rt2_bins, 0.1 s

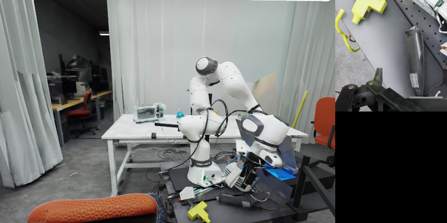R -228 -116 162, 18 30 -94, 82 -57 -2, 88. Camera -811 379 665, 95 -22 -22, -22 -98 0

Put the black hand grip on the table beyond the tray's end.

0 130 126 123 128 128 127 0
